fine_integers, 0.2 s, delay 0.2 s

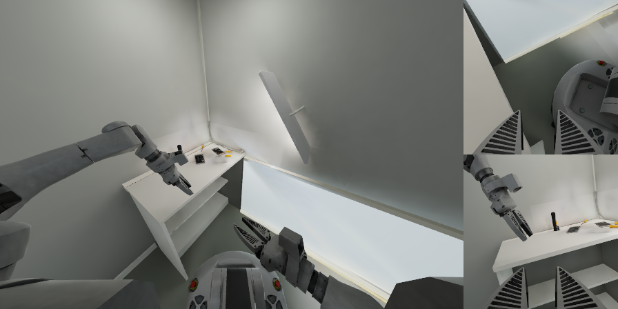R 173 -12 120, 70 70 -15, 68 -72 -17, 40. L 361 237 113, 17 -37 -91, -90 -43 0, 46. Base. Camera -118 27 597, 86 -1 -51, 0 -100 0
17275,-1234,12032,-19165,-6024,-15369,3973,36084,23729,11336,24222,-15364,5208,4635,0,0,0

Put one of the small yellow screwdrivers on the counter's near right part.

17279,-1245,12031,-19170,-6027,-15376,3989,36080,23731,11329,24221,-15345,5180,4640,1944,18,-51
